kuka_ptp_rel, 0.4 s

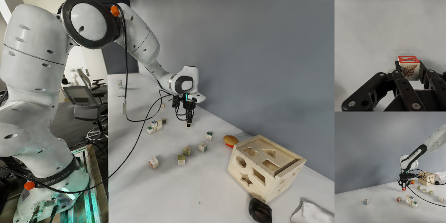R joints -10 29 6 -106 -6 135 39, 640 -50 36, 0 -1 -100, 63 78 -1, 30. Camera 163 -496 450, 52 73 -45, 81 -59 -4

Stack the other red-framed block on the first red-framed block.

PTP_REL {A1 -0.01, A2 -8.02, A3 2.54, A4 -6.93, A5 -0.34, A6 -1.06, A7 -7.56}
GRIP(0.3)
